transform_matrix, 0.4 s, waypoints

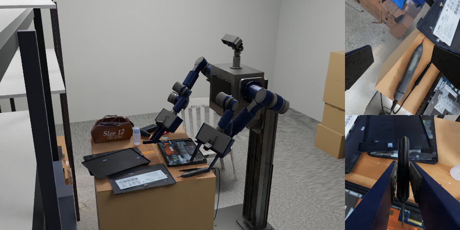R 506 65 77, 68 13 -72, 18 -98 -1, 17. L 389 403 83, 52 3 -86, 53 -80 29, 86. Camera 989 1675 829, -32 -88 -34, -94 34 0
right matrix: 0.709 0.177 0.682 0.506 0.121 -0.984 0.129 0.065 0.694 -0.009 -0.720 0.077; gripper: 0.017
left matrix: 0.675 0.525 0.517 0.389 0.601 -0.798 0.026 0.403 0.427 0.294 -0.855 0.083; gripper: 0.086

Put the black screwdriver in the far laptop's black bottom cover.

right matrix: 0.624 0.358 0.694 0.598 0.238 -0.934 0.267 0.138 0.744 -0.001 -0.668 0.072; gripper: 0.003
left matrix: 0.676 0.524 0.518 0.389 0.601 -0.799 0.026 0.403 0.428 0.294 -0.855 0.083
